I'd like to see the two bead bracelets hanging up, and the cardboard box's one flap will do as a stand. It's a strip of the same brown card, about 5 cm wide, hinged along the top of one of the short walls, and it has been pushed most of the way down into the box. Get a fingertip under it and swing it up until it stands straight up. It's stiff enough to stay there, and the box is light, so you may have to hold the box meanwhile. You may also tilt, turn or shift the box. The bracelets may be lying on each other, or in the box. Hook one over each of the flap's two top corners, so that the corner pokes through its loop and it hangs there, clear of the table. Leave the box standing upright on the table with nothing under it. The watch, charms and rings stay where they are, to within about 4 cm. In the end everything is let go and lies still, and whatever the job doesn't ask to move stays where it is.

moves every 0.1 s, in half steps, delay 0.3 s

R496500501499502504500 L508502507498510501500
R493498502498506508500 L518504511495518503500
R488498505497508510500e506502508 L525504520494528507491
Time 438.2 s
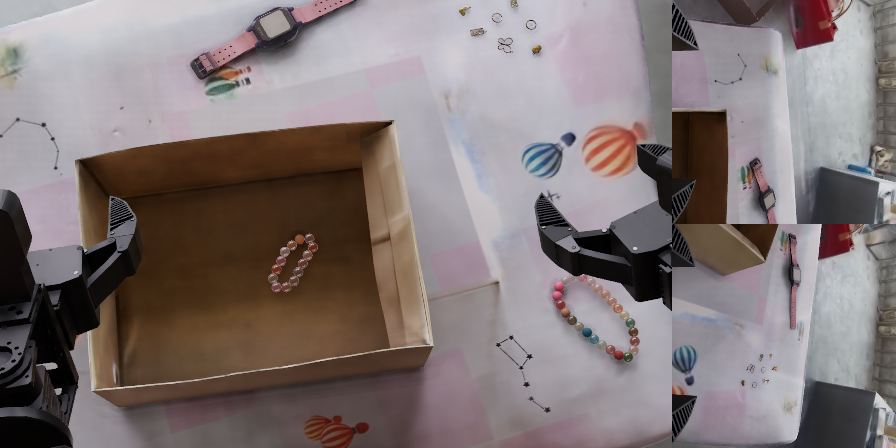C573 R553696325465559572589498545095e604647203 L439696317489559580599499514095e463658188

R488496505497510512500e511502514 L534506525494534507491e414484525
R486496504497508512500 L534506527491536508488e411480532
R484496506496510513500 L530506525491538510491
R486498506496512513500 L534504527491538508490
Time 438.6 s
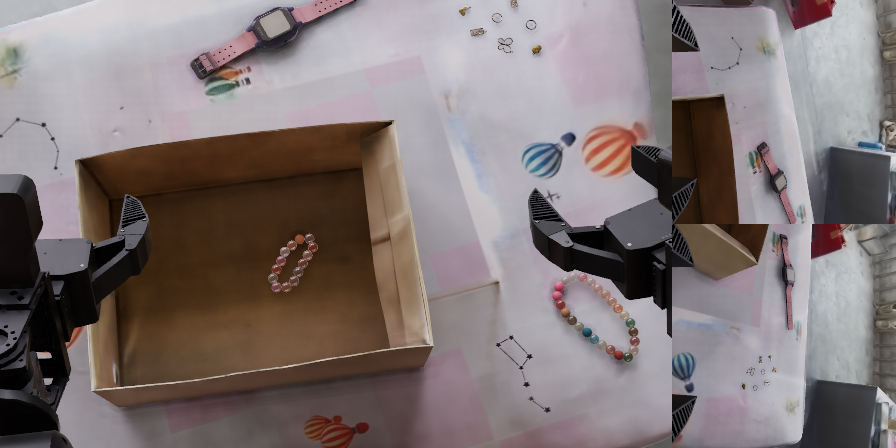C573 R552695325465558573591504541095e602648203 L444697320500561579600501499091e456657191

R488498507494510513500e509502513 L532506526491536508493
R486498504494510513500e520502516 L534504527493536508491
R488496507497510512500 L532506526493536508493
R482498503496510513500 L532506526491536508490
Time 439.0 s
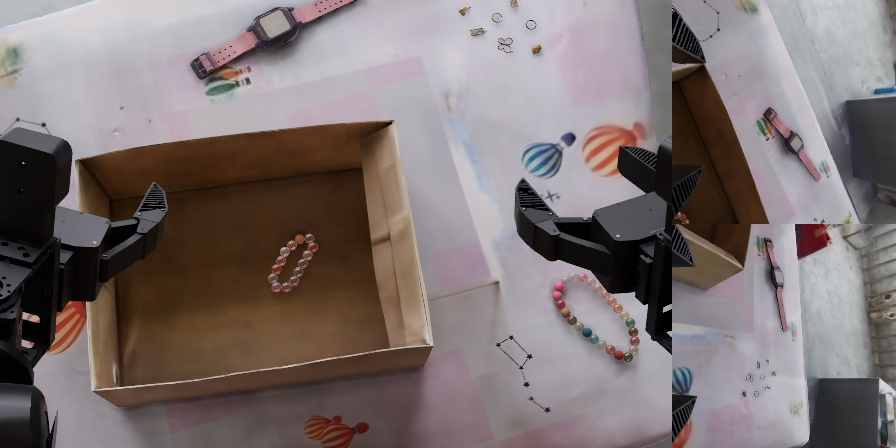C573 R548695326464557574593515534095e599649203 L451698325518567572596505472079e440652198

R486496506496510513500e502502507 L532506526491536508493
R488496507496510513500e513502512 L531504528493536508490
R486498504497510512500 L530506525493536508493
R482498503496510513500 L530506525491536508491
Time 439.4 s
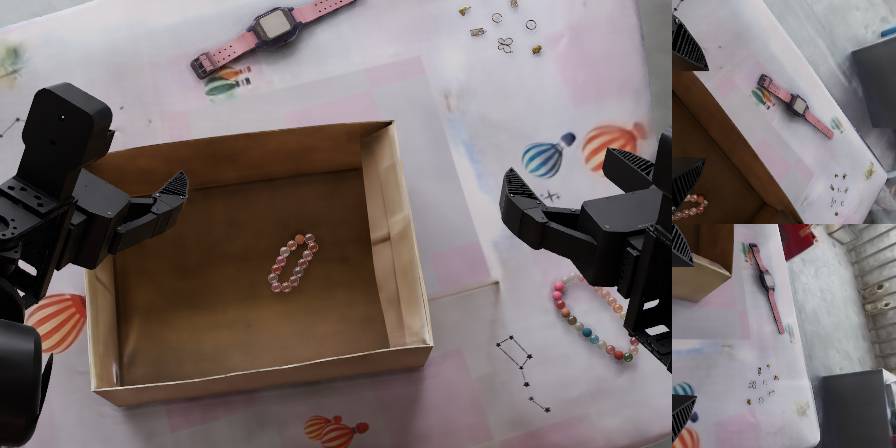C573 R546694327465556575593525526095e599649204 L458700329532572561584507447069e431647210

R482498505496510515500e502502509 L530506525491536508493
R486498506496510513500e514502515 L532506526493536508490
R486500504495508511500 L533508524491536508493
R482498503494510513500 L533510522491536508492
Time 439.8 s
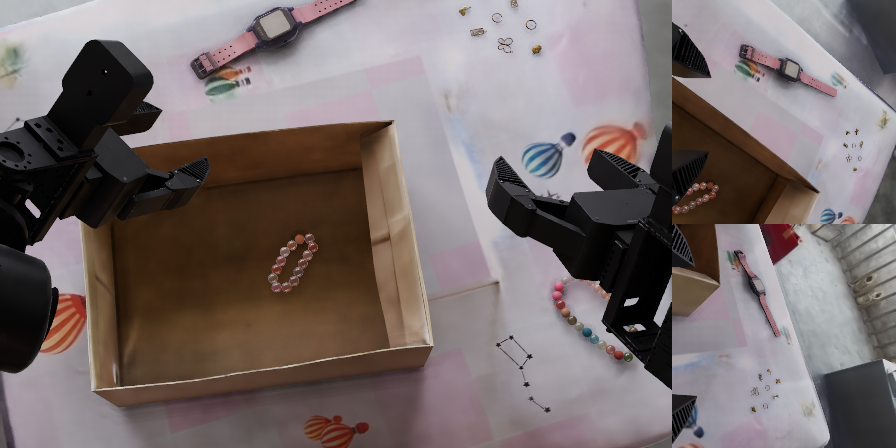C573 R543693328465555576592535518095e598650205 L465701334543577546567507426059e427641223

R484496504496510513500e504502507 L533512522493536508495
R486496504497510512500e519500514 L535516515493534508500
R489500503498506508500 L533516510494528507500
R487498502498504508500 L527514508494522505500
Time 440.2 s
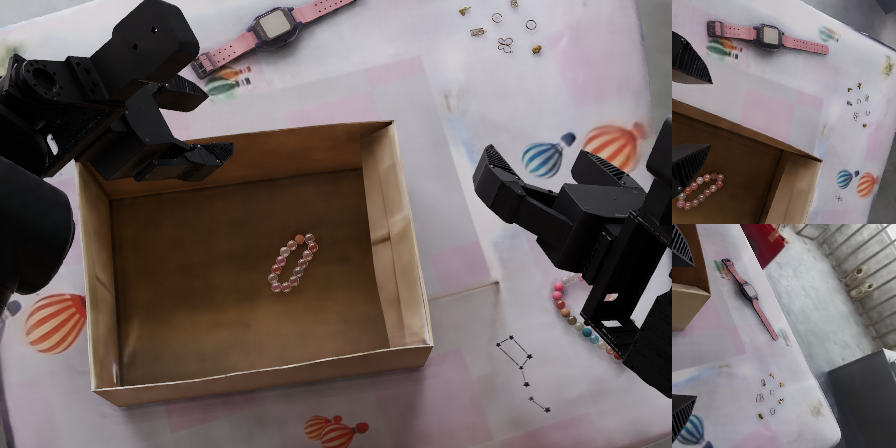C573 R540693329465555576590542511095e597651206 L471703338549581531547505412050e429636235

R494500500498504506500e523500515 L513510506497510503500
Re539496522 L512508503497508503500
R498504499 L515510500497512503500
L516506503497512503500
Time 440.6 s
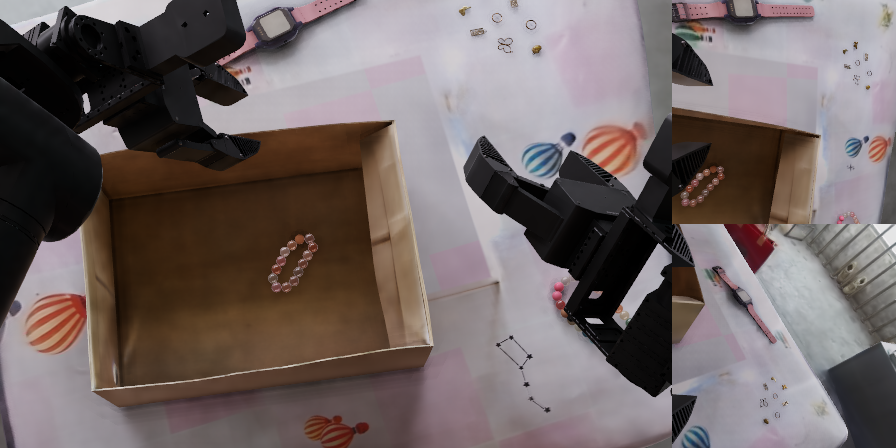C573 R538692329466553577587549504095e599651208 L479706340551585517527503404047e436632247

Re531496522 L512506501497510503500
Re544494527 L512506501498510501500
L512508501498510501500
L510508501497508503500
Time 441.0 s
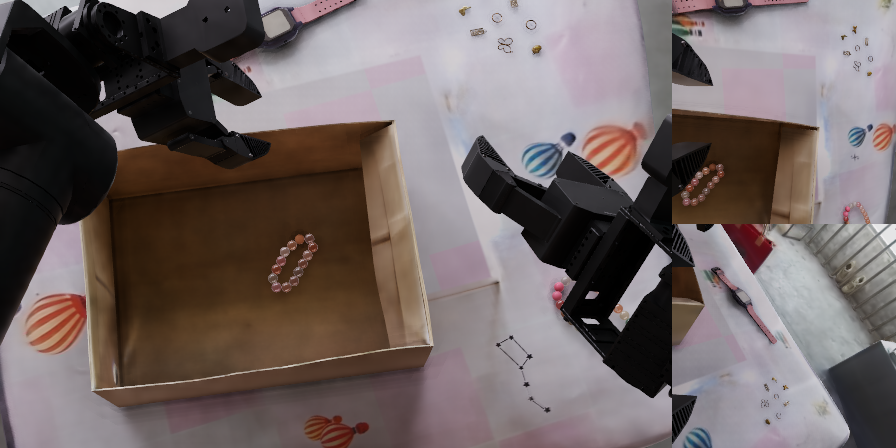C573 R537692329466553577587550504095e603650210 L481707340550586511520501402047e439631251

L508504502
Re524494517
Re523496515
hold
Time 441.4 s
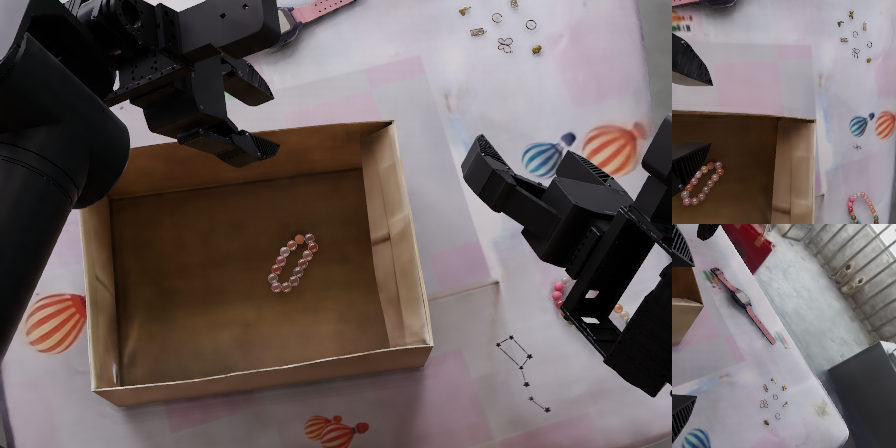C573 R537692330466553577587550504095e607650213 L484709340550587507514500401047e443629254

hold
hold
L501516498
L502530499
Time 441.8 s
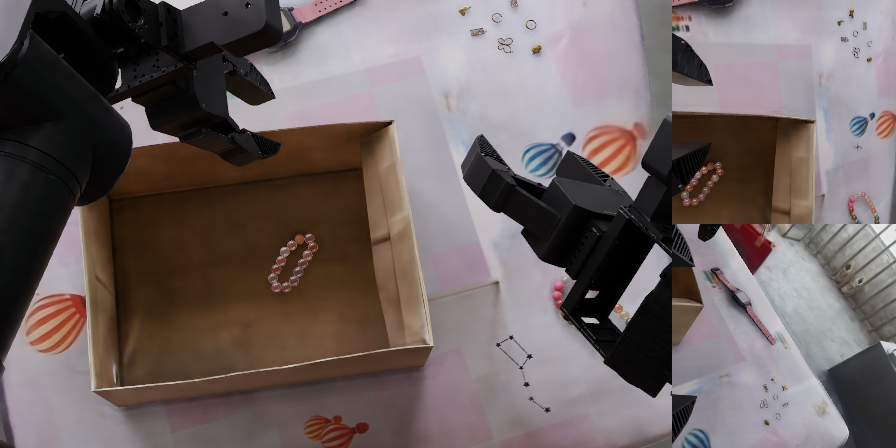C573 R537692330466553577587550504095e609649214 L484709341549587506513500401047e444629255

L502550499
Re521496514 L502562499501500498500
Re522494517 L497540497500500500485
L492514498499498502485
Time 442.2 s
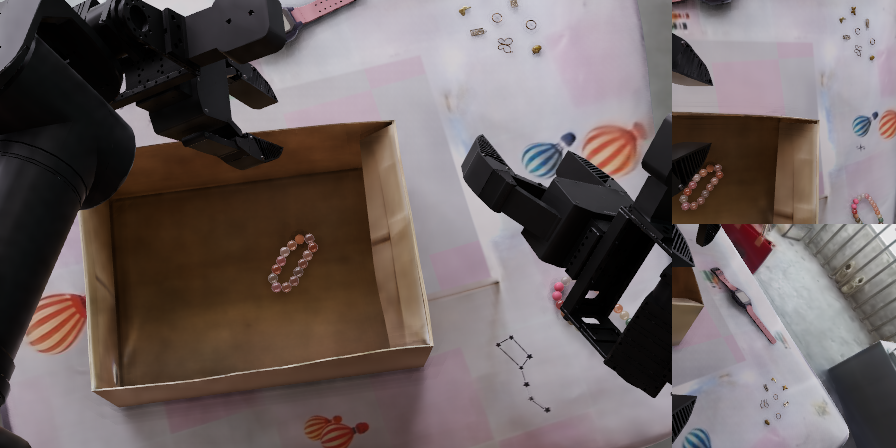C573 R537692330466553577587550504095e610649215 L484713341550587506513500401047e446629256

L497500503500498500475
L499500502500500500481
L500500500500500500488
L500498500500500500495
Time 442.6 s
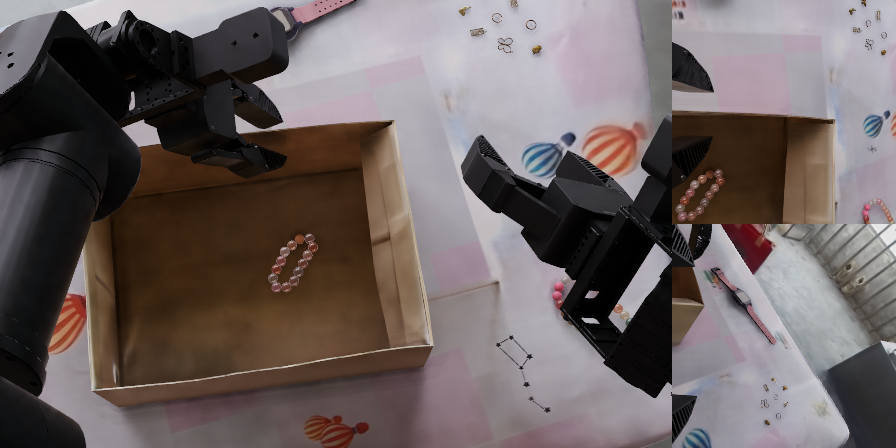C573 R537692329466553577587550504095e612649216 L485719340550587506513500401034e452629259

hold
hold
hold
hold
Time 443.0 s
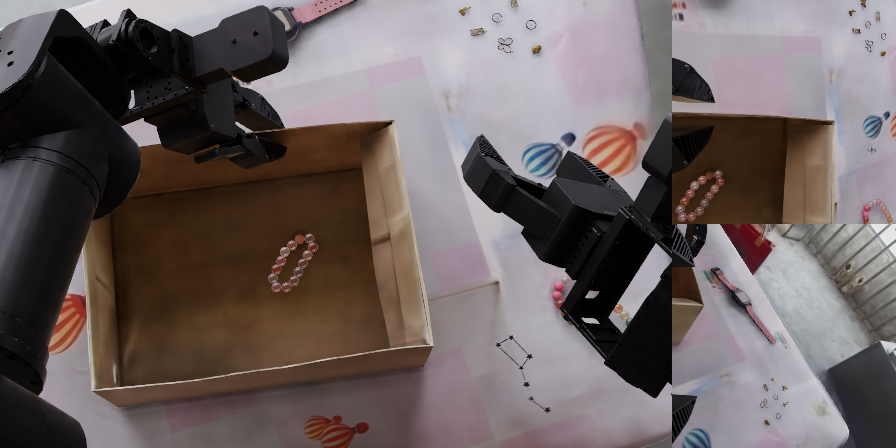C573 R537692329466553577587550504095e612649217 L485719341550587507513500401019e452628259

R493502502499502504500 L500502500500500500488
R484502504497506510500 L500500500500500500488
R474504505496510515500 L498498501500494500485
R467504507493514517500e472514509 L493498502500488500492
R465504506492514519500e475514514 L485498500502478499500
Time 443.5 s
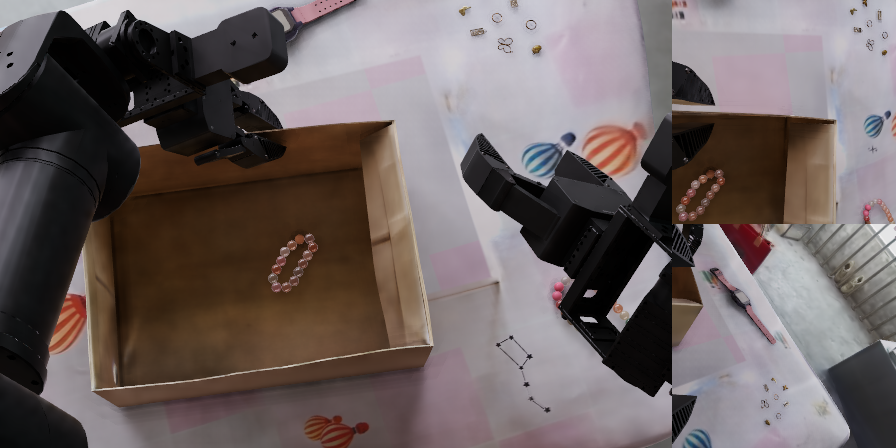C573 R537692330466553578586551503095e611649217 L484719340550587506513500401011e452629258

R464504508495512517500 L482498499502470499500
R465508506495514517500 L479498494501466498500e448516456
R465506506494514519500e473512513 L479498492501464498496e456514458
R465504506494514519500e483510522 L475500486499466502496
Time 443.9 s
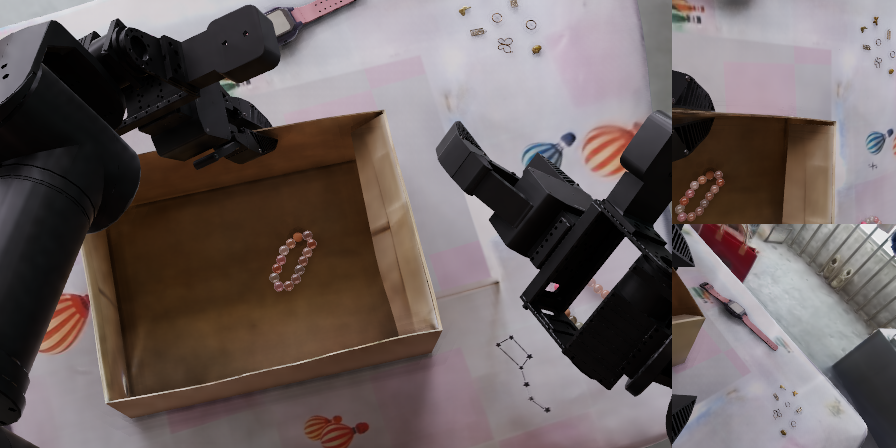C573 R531693331467552579579561492095e606652218 L482719341548587512525500403004e446632253

R466506509495512517500 L481498486500464500496
R463506506493512517500 L477496485501462498496
R465504506493514517500 L478496483502462499496
R464504508494514519500e477508522 L479498479501462498496
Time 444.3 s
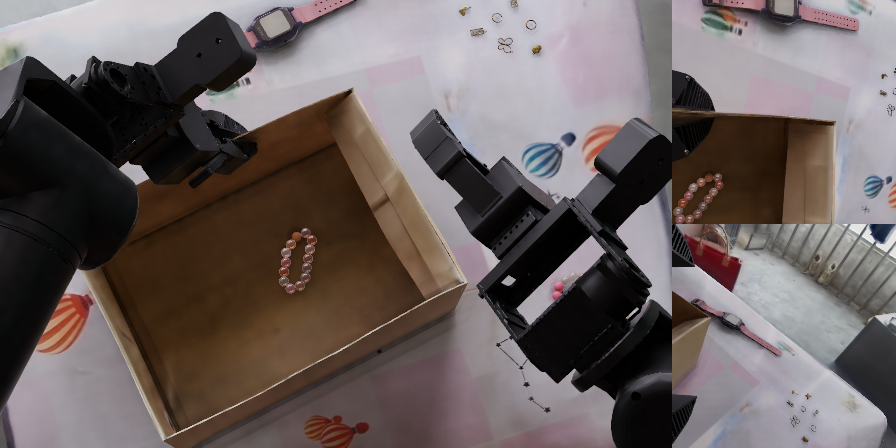C573 R524694333468551580568571482095e599654220 L476719339543587525550500413004e438636244

R464506508494514519500e487508532 L481498478501462498496
R467506507496512515500 L482498476500462500496
R463504506495512517500 L483498472501462498496
R465504506494512519500 L486498471501462498496
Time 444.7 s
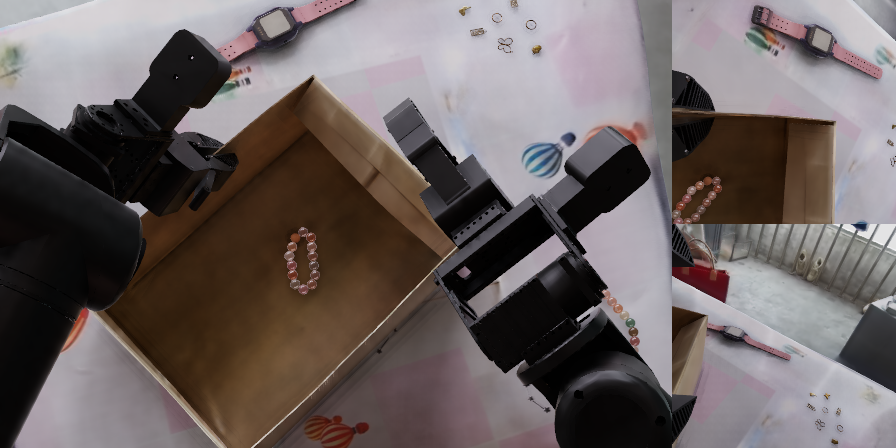C573 R518695335470551581556578472095e591656221 L471719335534587536572500431004e436641235

R464504508494514519500e474506526 L486498469501462498496
R466504509494514519500e478506533 L491498466501462498496
R462502508495510517500 L492500462501462498496
R465504506495512517500 L495500461501462498496
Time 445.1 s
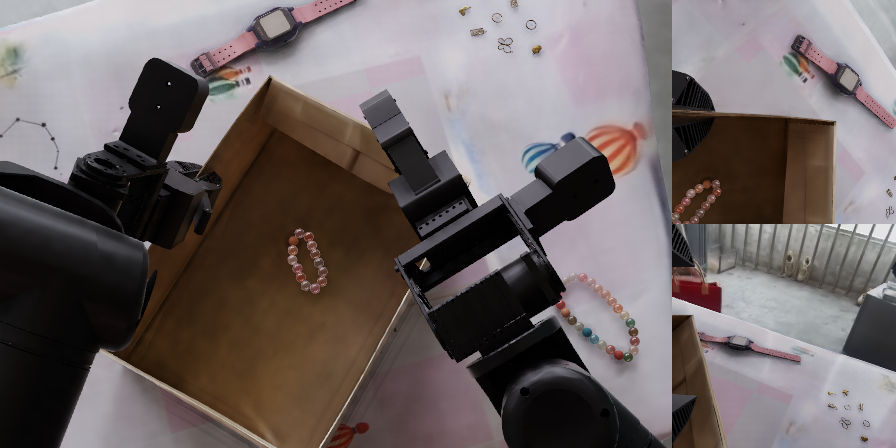C573 R511697336472550582542583463095e584657223 L467719329523587544588501453004e441648225

R468506509495514517500 L493500460501460498496
R472510511495514517500e485502546 L495502459501460498496
R472510511497512518500 L498502458501460498496
R473520513501506511500 L501504454499460498496e571512456
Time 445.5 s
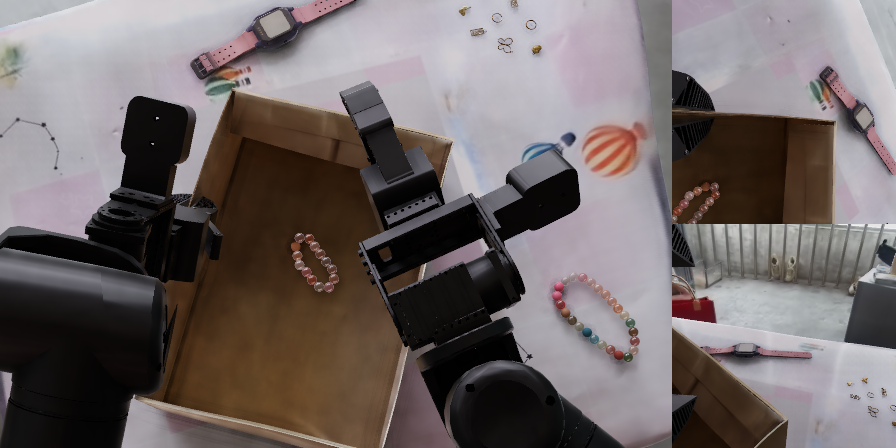C573 R505698338473551582527586456095e578658229 L466718322510587549598501479004e452655216

R475532515505502506500e486498542 L501504454499460498496e569506458
R483536516506500502500 L497504466500472500496
R492534514506500500500 L502504478501484498496
R495530509 L500502485500488500496
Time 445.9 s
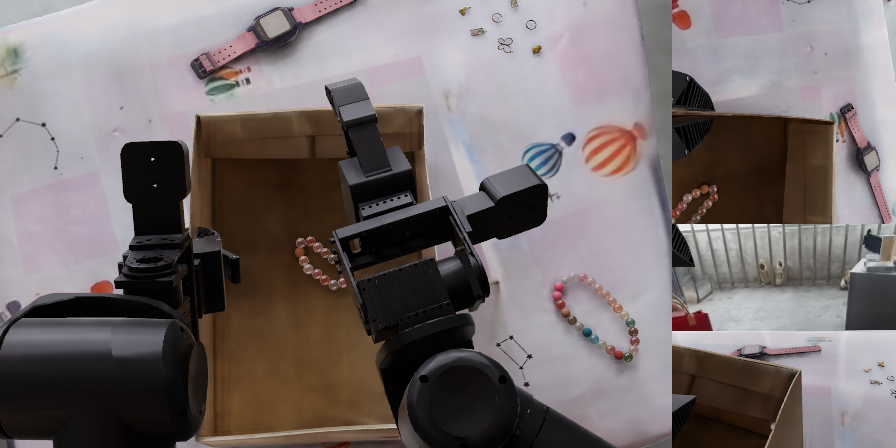C573 R500702340474549583514587453095e575658236 L466719313496586550600500508004e468659207

R496516505e505498526 L496500491500492500496
R496510505e508498529 L497500497
R496508507504498499500 L496500499e475500499
R496512505 Le469500499
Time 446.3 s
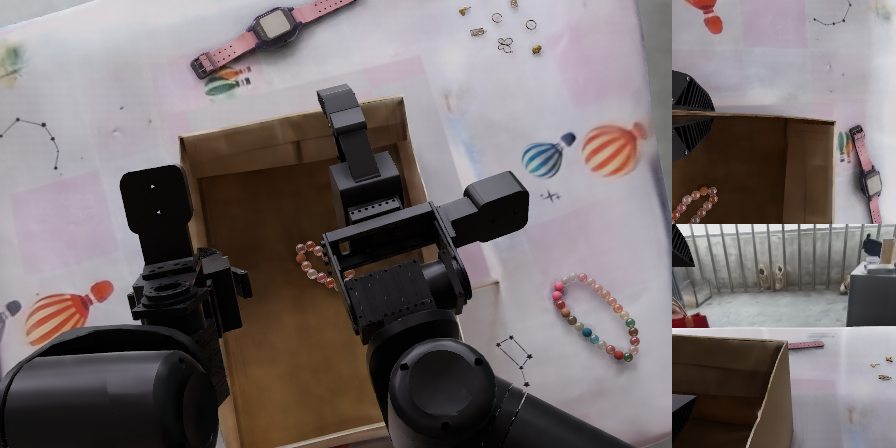C573 R498709343474547585513588455095e573658241 L466719309491586549598499520004e473659203

R497514503502500501500 L493502502
R494510505e501496525 L495502503
R496512505503500503500e506496531 L494500500
R495504509506498500500 L494500498e467498499
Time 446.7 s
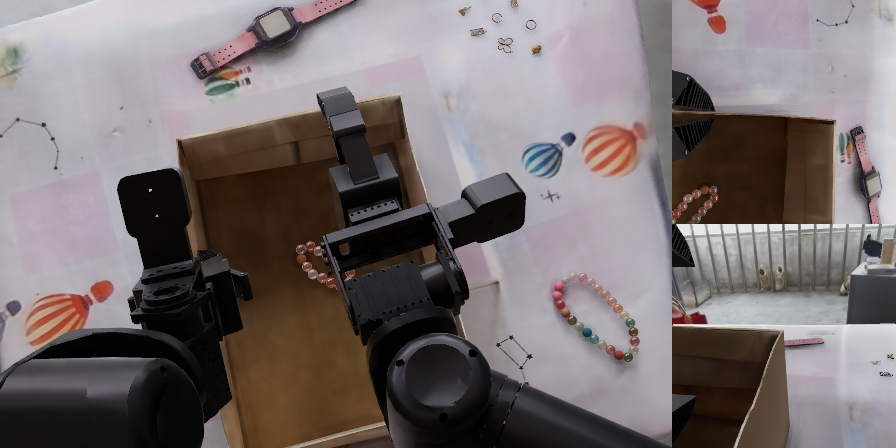C573 R498712344474546585514589457095e574657245 L466719309491586549598498520004e470659202

R498504501 L494500498e467498499
L494502500
R496498499
hold
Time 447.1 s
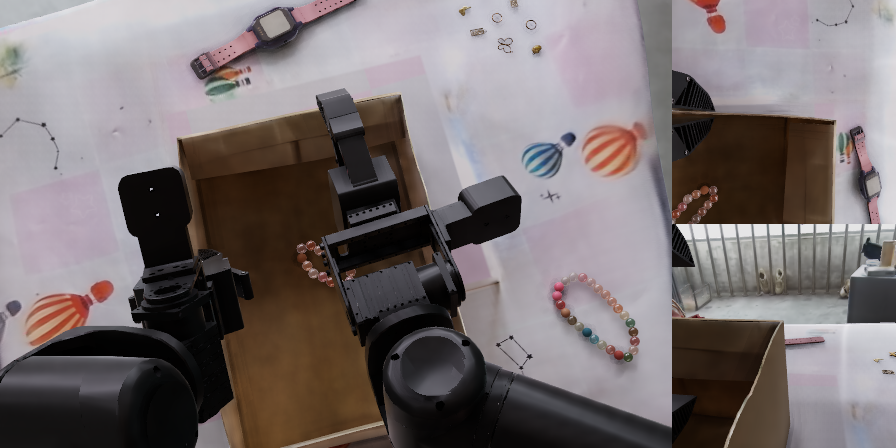C573 R498714345474544586513590458095e574657248 L466719309491586549598499521004e468659202

hold
hold
hold
hold
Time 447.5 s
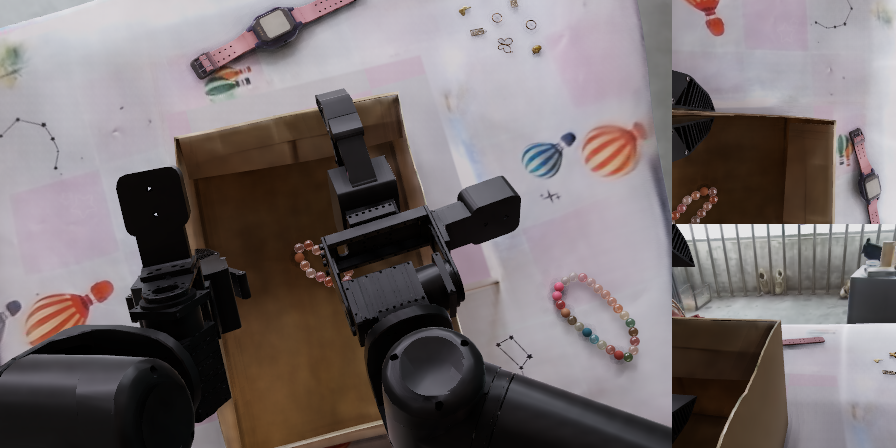C573 R498714345474544586513590458095e574657248 L466719309490586549598499521004e467659202

hold
hold
R496504505508498502500
R493506510517498507500
